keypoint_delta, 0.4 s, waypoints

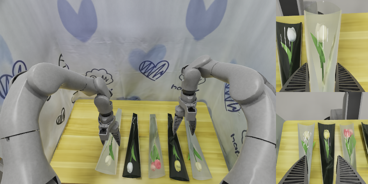R 237 768 474, 2 96 -29, -100 3 3, 86. L -158 865 466, 1 99 -13, -100 2 8, 80. Camera 937, 0 70 72, 100 1 0

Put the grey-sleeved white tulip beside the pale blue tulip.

R500500500505500500496500501 L498512500506501497498499504
